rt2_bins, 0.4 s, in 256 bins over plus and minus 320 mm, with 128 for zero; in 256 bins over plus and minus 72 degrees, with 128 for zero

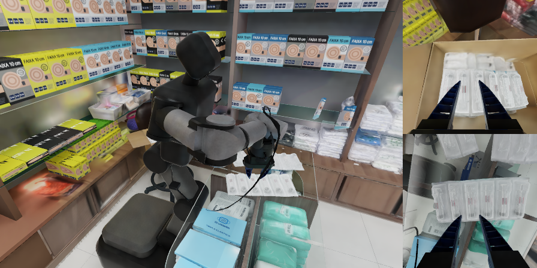R 342 -71 73, -6 21 -98, 95 30 1, 42. L -485 541 -148, -47 43 -77, 68 73 0, 43. Camera 378 -844 693, -31 82 -48, 94 35 0

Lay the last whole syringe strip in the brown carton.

0 128 110 133 129 128 120 149 140 140 138 128 128 128 147
